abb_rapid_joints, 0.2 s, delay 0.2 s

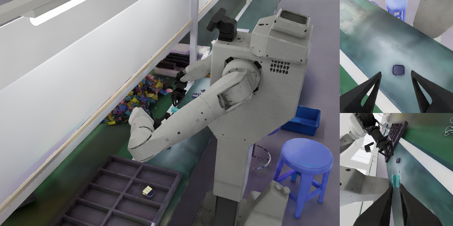R joints -27 -68 59 95 -72 -37 60, 419 -225 120, -16 92 -36, 51 -23 -83, 18. L joints 58 44 -91 -101 10 -4 67, 384 28 82, -45 -42 -78, -64 77 -5, 69. Camera -234 1477 1304, 31 -76 -56, -93 -38 0
T_ROB_R: MoveAbsJ [-26.9,-67.5,59.5,94.8,-71.5,-37.2,59.7], vmax, fine, tool0;
T_ROB_R: g_MoveTo 17.7;
T_ROB_L: MoveAbsJ [57.9,44.1,-90.9,-101.1,10.4,-4.1,67.1], vmax, fine, tool0;
T_ROB_L: g_MoveTo 69.0;

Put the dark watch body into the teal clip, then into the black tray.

T_ROB_R: MoveAbsJ [-27.3,-67.6,59.8,94.7,-71.7,-37.4,59.8], vmax, fine, tool0;
T_ROB_R: g_MoveTo 0.0;
T_ROB_L: MoveAbsJ [57.1,42.5,-89.9,-98.2,9.1,-7.4,71.8], vmax, fine, tool0;
T_ROB_L: g_MoveTo 70.3;
